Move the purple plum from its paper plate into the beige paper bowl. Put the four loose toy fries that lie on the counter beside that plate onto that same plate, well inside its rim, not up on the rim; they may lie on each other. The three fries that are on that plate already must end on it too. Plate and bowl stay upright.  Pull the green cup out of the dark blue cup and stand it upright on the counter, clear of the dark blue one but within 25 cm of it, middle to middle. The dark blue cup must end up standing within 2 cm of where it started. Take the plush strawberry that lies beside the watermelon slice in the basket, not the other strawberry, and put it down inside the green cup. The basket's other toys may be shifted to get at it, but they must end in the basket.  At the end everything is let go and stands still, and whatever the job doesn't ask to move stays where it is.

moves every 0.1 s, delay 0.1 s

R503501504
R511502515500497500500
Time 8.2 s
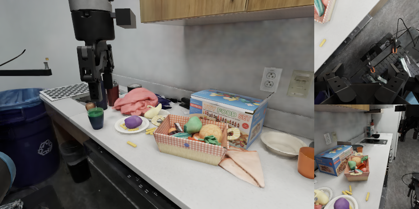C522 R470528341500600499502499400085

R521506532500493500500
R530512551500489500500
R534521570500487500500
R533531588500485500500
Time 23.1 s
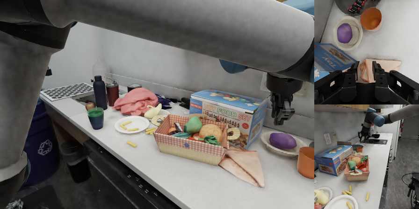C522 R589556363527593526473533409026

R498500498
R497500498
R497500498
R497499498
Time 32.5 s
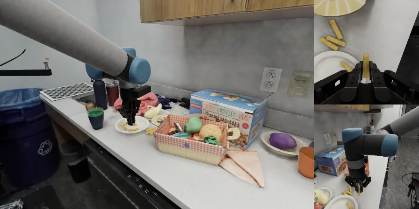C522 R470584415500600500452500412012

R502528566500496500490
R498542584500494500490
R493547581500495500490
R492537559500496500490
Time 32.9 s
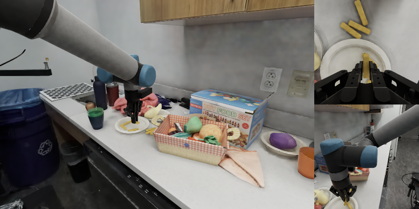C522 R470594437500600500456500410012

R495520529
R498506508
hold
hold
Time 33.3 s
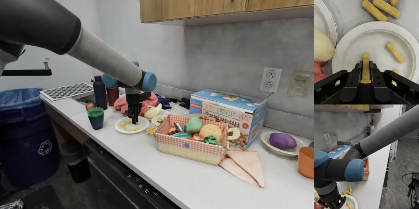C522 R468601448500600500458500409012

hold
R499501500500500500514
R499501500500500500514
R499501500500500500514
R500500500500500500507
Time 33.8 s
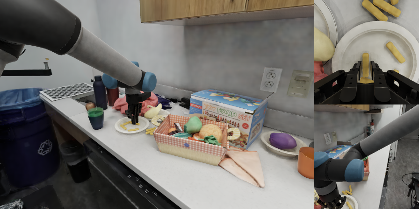C522 R468601448500600500458500409022

R506482494499498497500
R512463488498496494500
R523451479497492489500
R530453475497490487500
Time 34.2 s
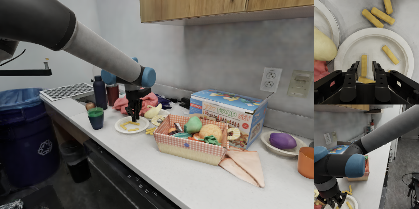C522 R471594445504600498461500408026

R523471482498492490500
R511485492499497496500
R501497499
R501498499
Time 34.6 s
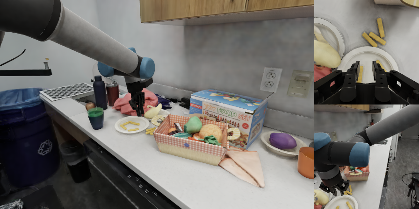C522 R477585440514599497469501405026

hold
R501498500
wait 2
R505503497500498498500
R518513490499494493500
R533525478498489487500
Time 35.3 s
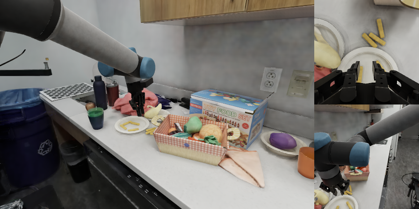C522 R479586439517599497471502404026

R543532468496486482500
R543532461495486481500
R535526462494488483500
R523517471495492488500
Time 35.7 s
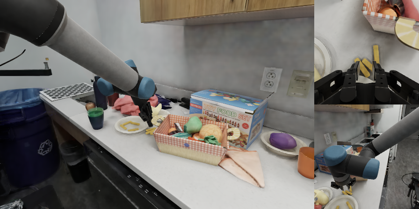C522 R494596427539592497488502401026

R510509485497497495500
R503505495
R499504499
R500503499
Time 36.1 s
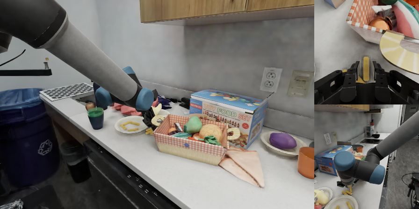C522 R497598423543590496491500400026

R499503499
R500503499
R499502500
hold
hold
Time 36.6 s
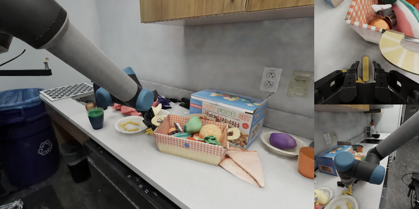C522 R497599423543590496490500400026

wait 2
R500503501
R499509501
R499511501
R499508501
R500502500
hold
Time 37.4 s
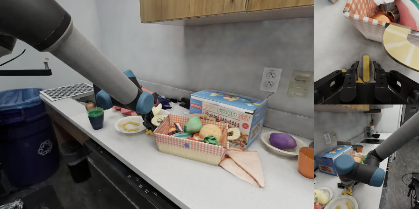C522 R497602423543590496491500400026

hold
hold
R500499500500499499474
R500499500500499499474
R500499500500500500475
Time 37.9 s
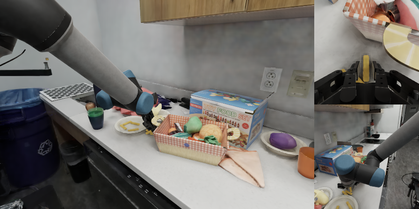C522 R497602423544590496491500400011

R500500500500500500489
R500499500500500500489
R500499500500500500489
R499483501500500500490
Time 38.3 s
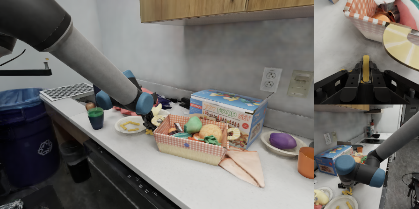C522 R497602423544590496491500400011

R498467502500499500490
R488449508500490500490
R478444514500483500490
R481461512500486500490
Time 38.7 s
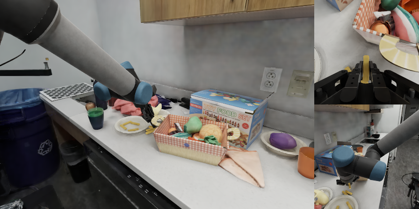C522 R494590425543590498497499400011

R491482506501494500490
hold
hold
hold
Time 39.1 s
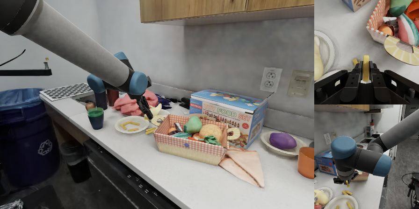C522 R490583427543590503506500400011

hold
R475516517500497500490
R425550546500490500490
R402565555500488500490
R432546535500492499490
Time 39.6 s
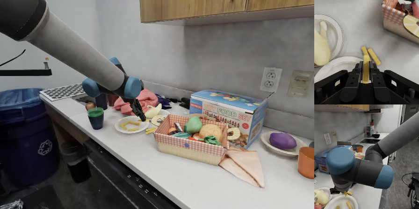C522 R476593436543590506513500401011

R478515509
hold
R500502499
R500502499
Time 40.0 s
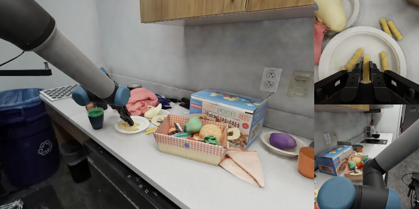C522 R465600441543590508517500401011

R500502499
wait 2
R500501500499500500515
R500501500499500500515
R500500500500500500515
R500500500500500500507
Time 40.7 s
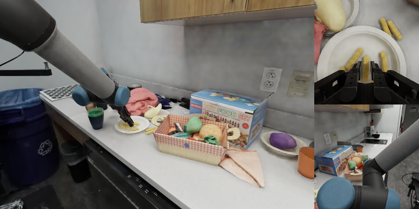C522 R465600441544590507517500401022

R505483500500497500500
R511467499500495499500
R523457497502490497500
R531460496502487495500
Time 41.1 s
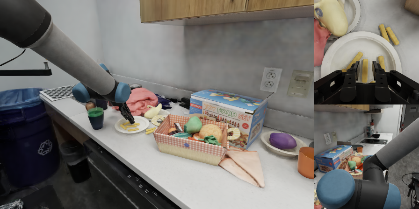C522 R467594441544589509521500402026

R537463496503485494500
R537463496502485494500
R523476497502490496500
R510487498501495498500
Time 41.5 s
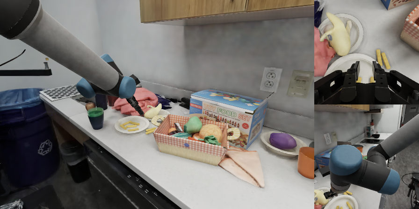C522 R479582439547586519537500407026

R500497500
R500497500
R500498500
R500498500
R500498500
hold
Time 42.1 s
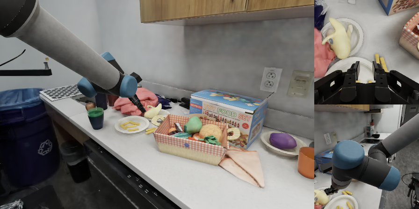C522 R480580439548585521540500408026

hold
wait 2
R511512500
R532538498500496499500
R551562494500493498500
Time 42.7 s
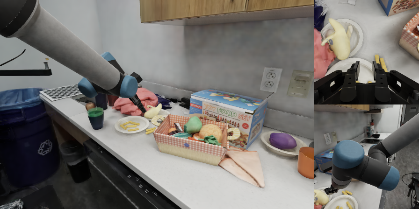C522 R482582439548585521540501408026

R547559491500492497500
R526534494500496498500
R507512497
R500504500
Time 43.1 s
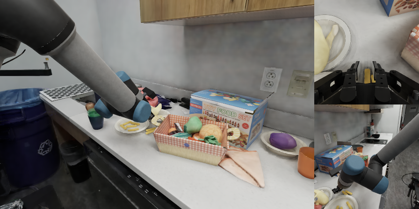C522 R496597437549584525546500411026

R500503500
R500503500
R499503500
R500502500
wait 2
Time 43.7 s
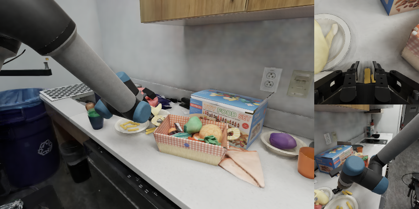C522 R496598437548584525546500411026

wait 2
R500504500
R499510500
R499513500
R499509500
R500503500
hold
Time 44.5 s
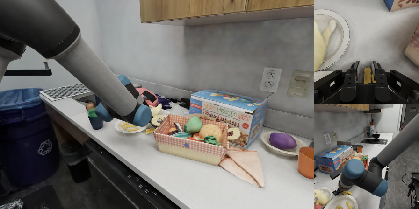C522 R496602437548584525546500411026

hold
hold
R500500500500500500474
R500500500500500500474
R500500500500500500475
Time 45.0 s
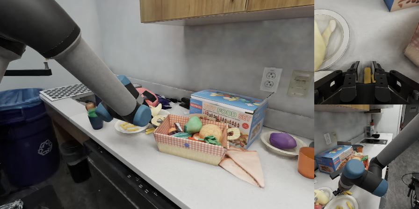C522 R496602437548584525546500411018

R500500500500500500489
R500499500500500500488
R500499500500500500488
R504499503
R509498507
R511495509
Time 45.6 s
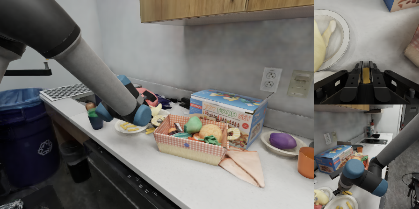C522 R497601438549584525546500411011

R510492508
R505484505
R502478502
R485465500501507500490
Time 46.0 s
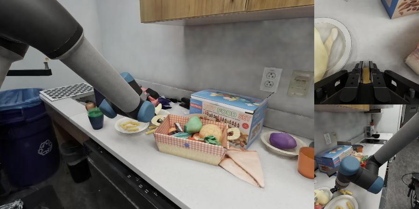C522 R499597440548584525546499411011

R470457500501514500490
R474467501501513500490
R489483501500506500490
R501497500
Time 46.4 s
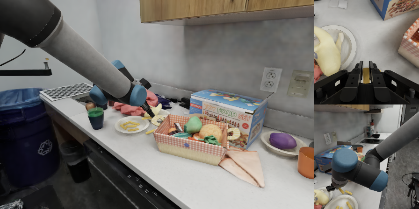C522 R492587440551584518535500406011

R500497500
R500497501
R500497501
R500498501
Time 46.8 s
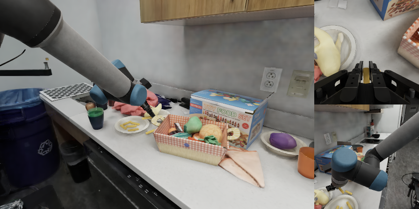C522 R492587440551584518535500406011

hold
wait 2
R490508500500502500490
R469528500500508500490
R450545499500513500490
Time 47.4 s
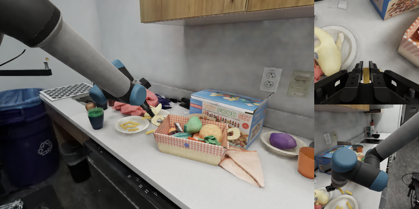C522 R490588440551584518533500406011

R453543498500512500490
R474525497500506500490
R492510498
R499504499
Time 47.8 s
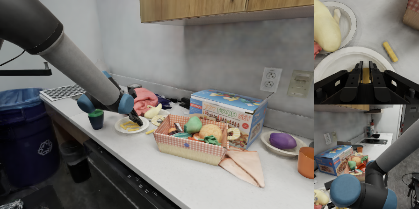C522 R477599440553584512522500402011

R499504499
R500504499
R500503499
hold
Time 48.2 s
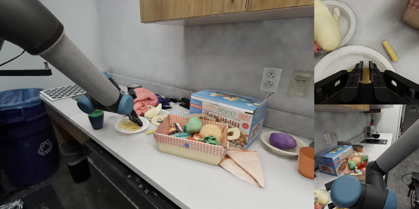C522 R477600439553584512522500402011

hold
hold
R500500500500500500514
R500500500500500500511
R500500500500500500511
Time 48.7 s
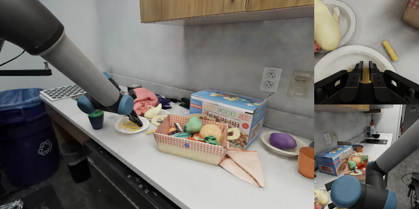C522 R477600439553584512522500402019

hold
R507481496500500502500
R513463491499499504500
R525451484498498507500
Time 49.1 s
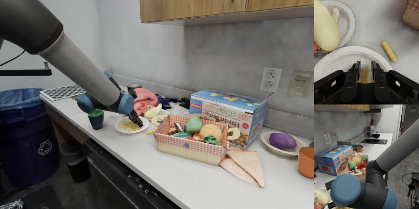C522 R479595438551585511522500402022

R531454480498497508500
R524470486499498506500
R510485494
R500496501
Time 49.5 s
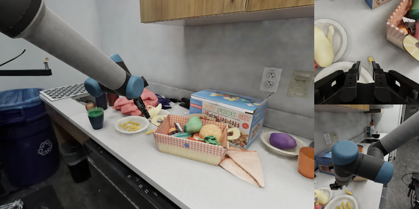C522 R486584433544589511525499403022

R500497501
R500497501
R500497501
R500497501
R500498501
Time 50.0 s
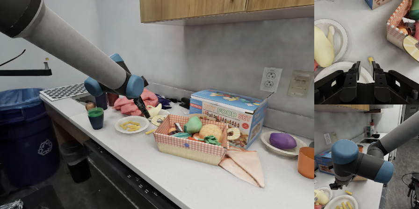C522 R486584433544589511525499403022

hold
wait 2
R507515496
R519544489500499502500
R523557484
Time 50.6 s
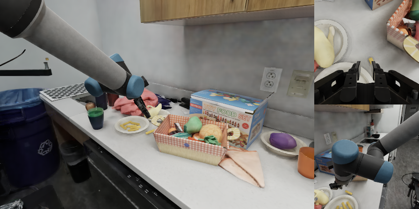C522 R488586432544589511525500403022

R515541488
R505515495
R501504498
R500504498
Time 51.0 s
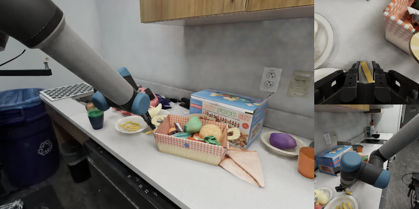C522 R493598429543590512526500403022

R500504498
R500503499
R500502499
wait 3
R500502500500500501512
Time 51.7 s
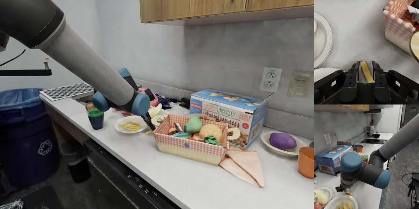C522 R493598429543590511525500403022

R500503500500500501512
R500503500500500500512
R500503500
R500503500
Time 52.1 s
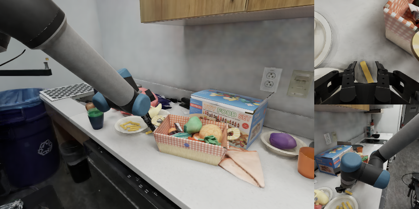C522 R493599429542590511525500403034

R500503500
R500502500
R500502500500501500500
R500503500
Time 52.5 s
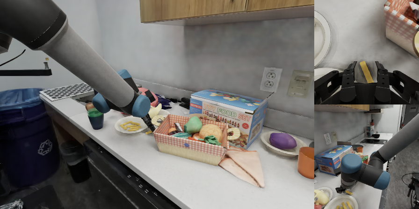C522 R493600429543590511525500403034

R500503500
R500503500
R500502500
R500502500
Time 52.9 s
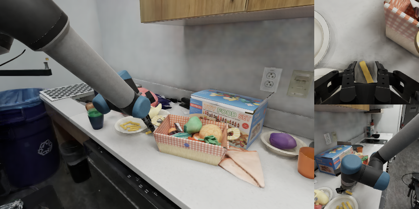C522 R493601429542590511525500403034

hold
hold
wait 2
R500500500500500500466
R500500500500500500466
